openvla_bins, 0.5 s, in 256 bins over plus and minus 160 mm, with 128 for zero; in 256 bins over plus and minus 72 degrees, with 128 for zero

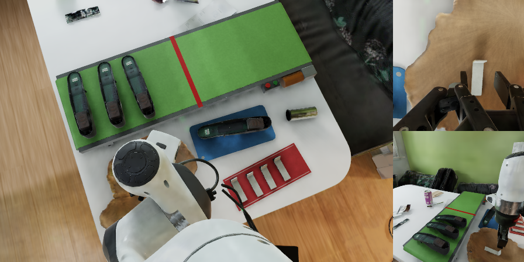R -91 131 765, -1 25 97, -91 39 -11, 40. Camera 854, 1 -24 -97

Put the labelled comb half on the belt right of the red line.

208 74 132 129 115 76 182
